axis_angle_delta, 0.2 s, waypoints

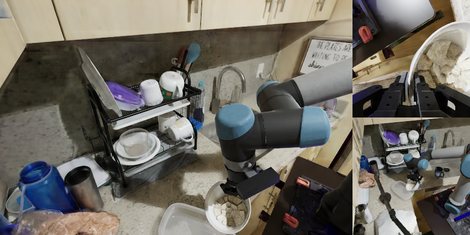R 231 300 175, -12 -28 -95, 34 89 -30, 8. Camera 103 652 632, 67 -52 -52, -62 -78 -1

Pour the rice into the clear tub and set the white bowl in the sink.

position: 0.7 1.9 0.7; rotation: -0.92 0.39 -0.05 11.6; gripper: 0.0
